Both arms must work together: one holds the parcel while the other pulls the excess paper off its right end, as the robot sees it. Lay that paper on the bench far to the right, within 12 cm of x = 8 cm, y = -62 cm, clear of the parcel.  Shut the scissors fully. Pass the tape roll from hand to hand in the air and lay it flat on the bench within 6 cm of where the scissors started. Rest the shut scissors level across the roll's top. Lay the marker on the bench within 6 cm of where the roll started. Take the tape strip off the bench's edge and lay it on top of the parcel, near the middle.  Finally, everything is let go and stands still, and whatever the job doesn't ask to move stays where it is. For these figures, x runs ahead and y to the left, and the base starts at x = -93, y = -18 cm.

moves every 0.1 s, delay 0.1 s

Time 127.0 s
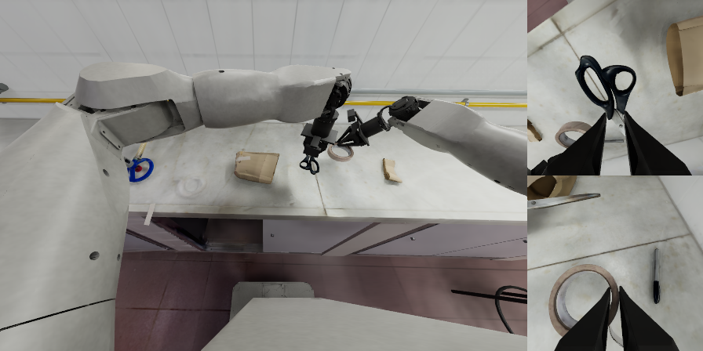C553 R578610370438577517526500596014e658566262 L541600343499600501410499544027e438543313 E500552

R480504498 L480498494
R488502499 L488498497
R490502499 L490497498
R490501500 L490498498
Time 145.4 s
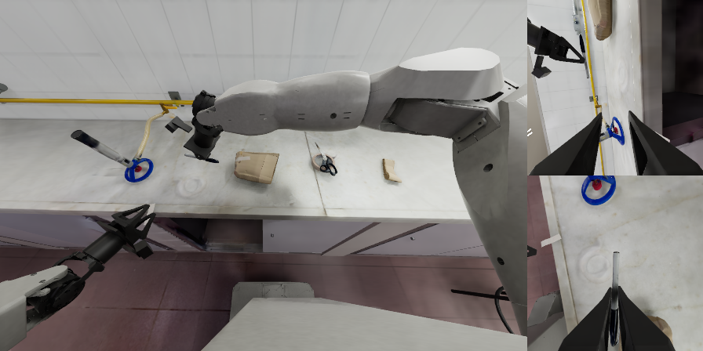C553 R439599341452587515527499596010e572539313 L409614297533525591491597477039e362524176 E500552

R473520488 L474521477e501482513
R478520490 L475522477
R484518494 L479518482
R490510497 L489508492
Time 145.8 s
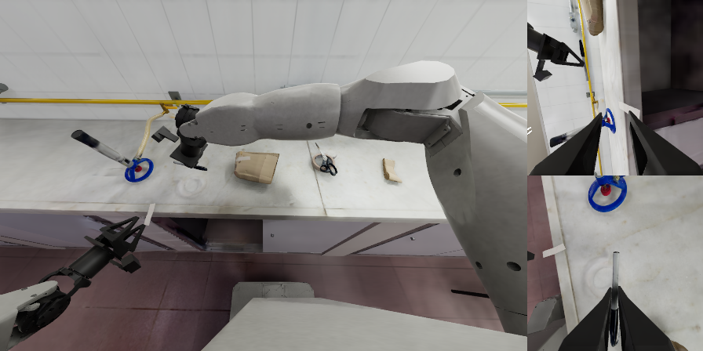C553 R430606337452587514527500596010e563543314 L400622289533526591491596475039e362519179 E500552

R492507498 L492504495e500495507
R492507498 L492504494e499494508
R492508499 L491509492
R493508497 L492508493
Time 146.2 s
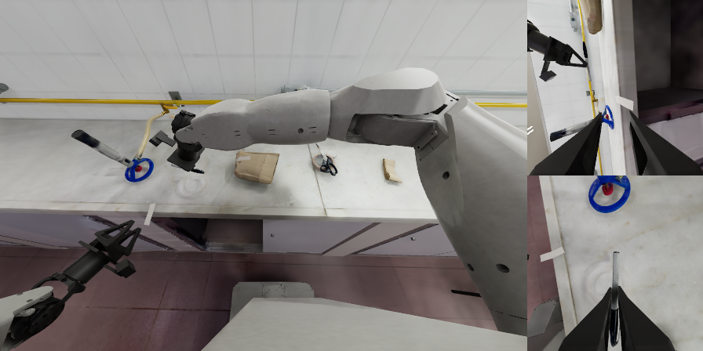C553 R427608336452587514527500596010e560545314 L398622288533525591491597477039e362518180 E500552

R494507497 L494506495
R494506498 L494505495
R494506499 L494505495
R494506499 L494505495
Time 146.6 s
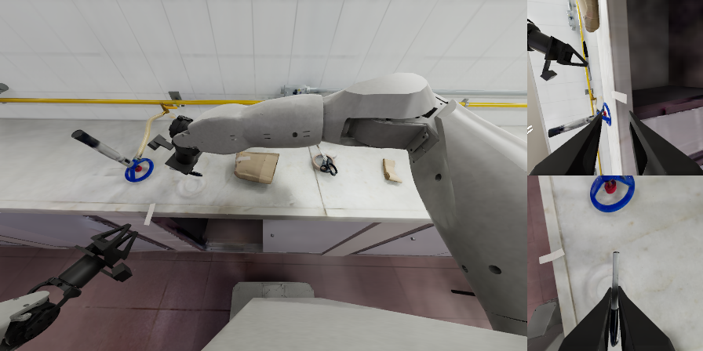C553 R425611335452587513527500596010e558546314 L395623286533525591491597477039e362518181 E500552

R496504499 L497504497
R498501500 L498503499e499498505
Le499498505
L499503499
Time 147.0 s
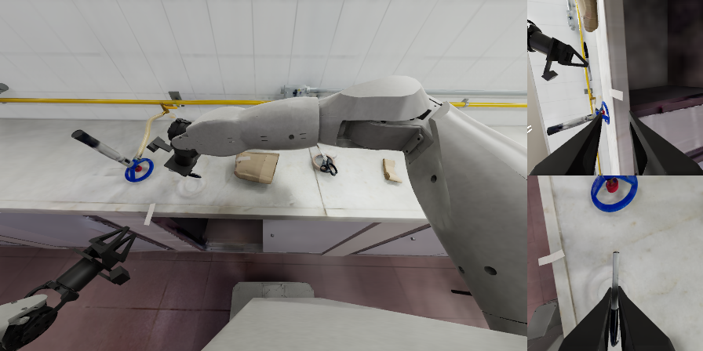C553 R424612335452587513527500596010e557547313 L395624285534526591491597476039e362517181 E500552

L499502500
hold
hold
hold
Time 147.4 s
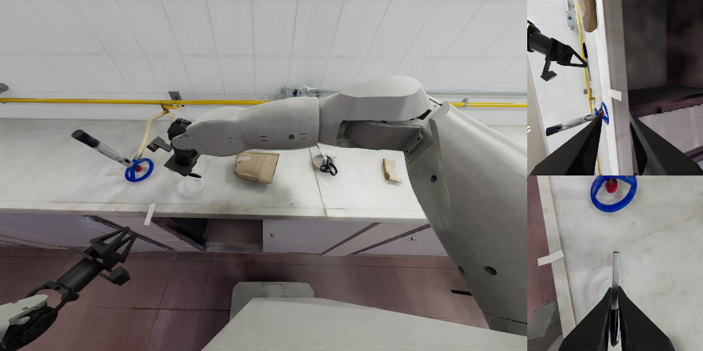C553 R424611335452587513527500596010e557548313 L395625285533526591491597476039e362518182 E500552

hold
R500509500 L504505508
R500518500 L509509515
R500523499 L513510521
R499524497e499525499 L514507523
R498520497e500526499 L510503521
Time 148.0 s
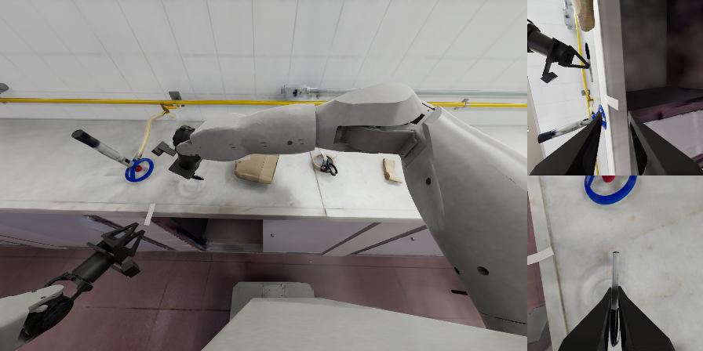C553 R424619336452586515527498596010e556552313 L399628292533526591491597475039e360523185 E500552

R499521496 L507501518
R502517498 L504502512500500500495
R501510500 L503502509500500500495
R500504499500500500522 L501502504500500500492e499501506
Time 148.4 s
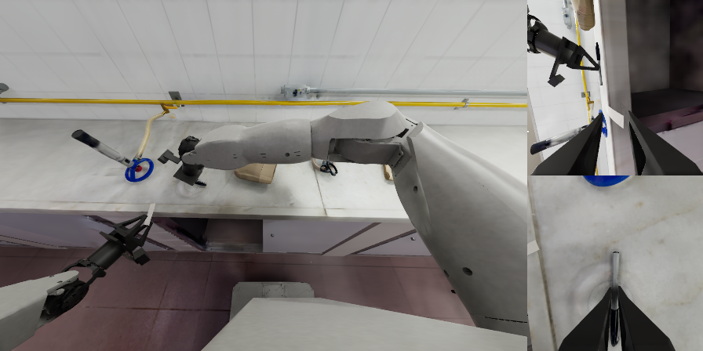C553 R425625336452587514527499596010e556558313 L401629297534526591492597476034e358527188 E500552

R499501498500499500522e501508499 L500501502500500501492e499498505
R499500498499499500514e501507500 L499502499500500501492
R500503497 L500502498499500500492
R502502499 L500501498499500500492
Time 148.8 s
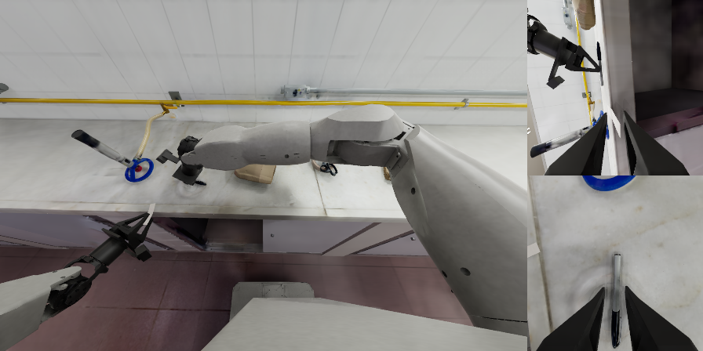C553 R424625336451586514527499596031e556559313 L401628298534525591491597477021e358527189 E500552

L500501499500500500492
L500500499500500500493
L500500500500500500494
L500500500500500500495
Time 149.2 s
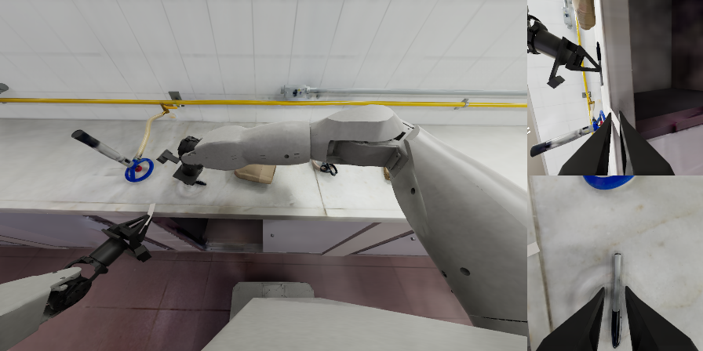C553 R424625335452586514526499596031e556560313 L401628299534524591491597477008e358527189 E500552

L500501499499500500495
L500502499
L499503499
L499503499
